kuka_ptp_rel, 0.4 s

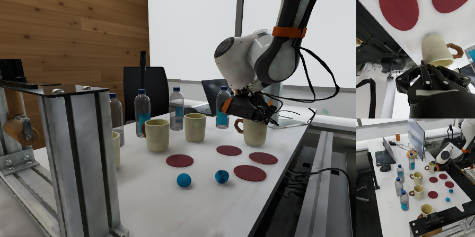R joints -8 17 -25 -138 -70 142 140, 359 -365 105, -22 -64 -73, 94 -33 1, 10. Camera 169 416 303, 59 -77 -25, -79 -61 0

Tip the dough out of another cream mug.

PTP_REL {A1 0.00, A2 -0.13, A3 -0.17, A4 -0.27, A5 -0.84, A6 0.48, A7 0.53}
GRIP(0.0)
